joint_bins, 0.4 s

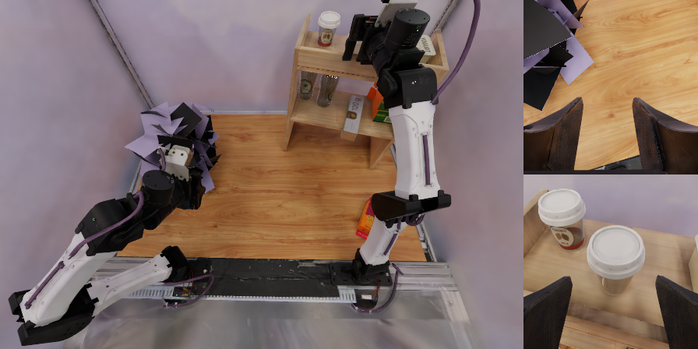R joints 11 108 146 -40 10 1, 498 -240 513, 100 1 -6, 1 -100 0, 81. L joints -46 43 68 -60 -26 -18, 180 212 294, 83 -23 -52, -26 -97 1, 47. Camera -114 13 855, 51 2 -86, 2 -100 -1

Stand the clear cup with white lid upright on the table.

126 138 138 132 127 128 232 128 128 128 128 128 128 133
